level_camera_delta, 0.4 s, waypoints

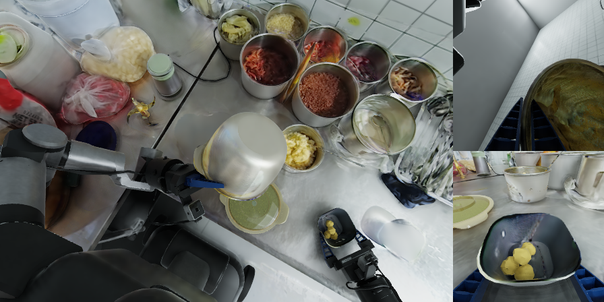R 346 825 -71, -36 35 86, 92 0 39, 89. L -12 543 53, 79 -58 -23, 61 68 40, 10. Camera 839, 0 97 23, 100 0 0

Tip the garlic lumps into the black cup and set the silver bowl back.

R500500500500500500459 L529527612458488534490
